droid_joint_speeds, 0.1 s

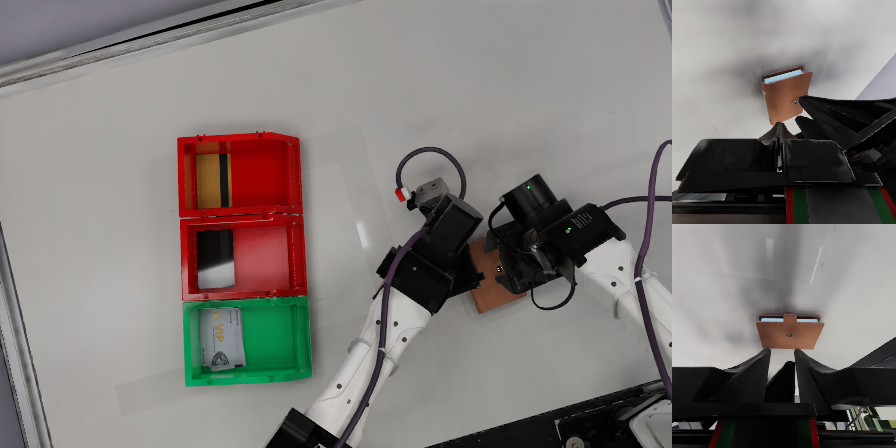R joints 15 100 67 -56 0 100, 288 -185 61, 1 0 -100, -99 -10 -1, 37. L joints -49 132 108 -44 18 -58, 275 -137 62, 0 -48 -88, 9 -88 47, 0. Camera 294 66 1162, 10 -3 -99, -27 -96 0

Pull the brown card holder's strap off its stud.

[-0.01, -0.01, 0.00, 0.00, 0.00, -0.02, 0.57, 0.00, -0.04, -0.08, 0.06, 0.00, -0.02, 1.00]
